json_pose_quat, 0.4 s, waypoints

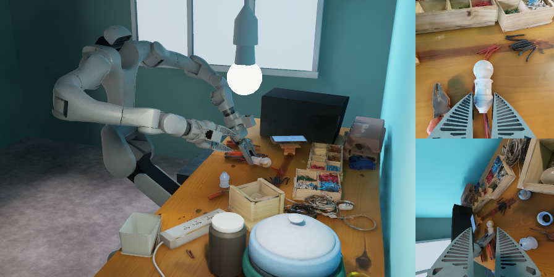R 533 -74 228, 41 81 -42, -10 -42 -90, 49. L 529 250 24, 49 -3 -87, -8 -100 -1, 41. Camera 1074 -1590 828, -36 87 -34, 92 39 0
{"right": {"position": [0.533, -0.074, 0.228], "rotation": [0.514, -0.829, 0.156, -0.153], "gripper": 0.049}, "left": {"position": [0.529, 0.250, 0.024], "rotation": [0.006, 0.966, -0.040, 0.256], "gripper": 0.041}}

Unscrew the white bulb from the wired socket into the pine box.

{"right": {"position": [0.537, -0.064, 0.224]}, "left": {"position": [0.523, 0.237, 0.074], "rotation": [0.010, 0.949, -0.095, 0.299], "gripper": 0.030}}
